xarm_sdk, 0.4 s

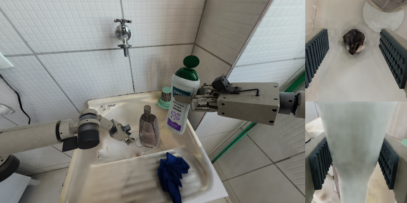R 612 -93 242, 59 70 -41, 76 -64 0, 34. L 665 125 -138, 20 -32 -93, -85 -53 0, 47. Base. Camera 377 -2 445, 71 0 -70, 0 -100 0
right.set_servo_cartesian([612.1, -92.5, 242.4, 180.0, -65.8, 49.9])
right.set_gripper_position(379)
left.set_servo_cartesian([664.7, 125.3, -137.6, 179.8, -21.9, -57.8])
left.set_gripper_position(527)
base.move(0.0, 0.0, 0.0)

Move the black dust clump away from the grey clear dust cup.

right.set_servo_cartesian([612.1, -92.5, 242.6, 179.8, -65.9, 50.0])
right.set_gripper_position(0)
left.set_servo_cartesian([666.5, 123.3, -153.6, 179.8, -21.9, -57.8])
left.set_gripper_position(512)
